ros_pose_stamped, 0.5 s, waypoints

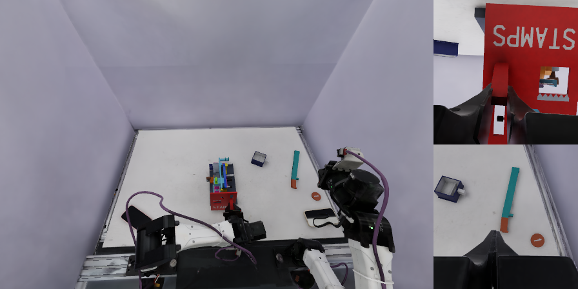R 239 -356 324, 91 -19 -36, -21 -98 0, 0. L 190 -34 110, 62 0 -78, 1 100 0, 16. Camera -55 41 878, 62 -2 -79, -4 -100 0
right_pose: {position: {x: 0.2393, y: -0.3558, z: 0.3236}, orientation: {x: 0.820, y: -0.086, z: 0.562, w: 0.059}}
right_gripper: {position: 0.0000}
left_pose: {position: {x: 0.1902, y: -0.0338, z: 0.1096}, orientation: {x: 0.004, y: 0.944, z: 0.001, w: 0.330}}
left_gripper: {position: 0.0159}

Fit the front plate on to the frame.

right_pose: {position: {x: 0.2393, y: -0.3558, z: 0.3236}, orientation: {x: 0.823, y: -0.089, z: 0.557, w: 0.062}}
left_pose: {position: {x: 0.2054, y: -0.0337, z: 0.1255}, orientation: {x: -0.005, y: 0.926, z: 0.003, w: 0.376}}
left_gripper: {position: 0.0008}
